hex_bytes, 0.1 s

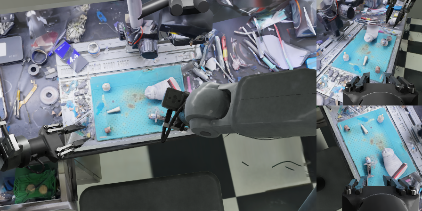R 37 1114 271, -21 96 20, 29 -14 95, 37. L -189 1133 219, 70 62 37, 47 -1 -88, 32. Camera 1209, 0 97 25, 100 0 0

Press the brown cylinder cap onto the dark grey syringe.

8397D48257F47BE7E59807F17F283E7D67F3833A4D
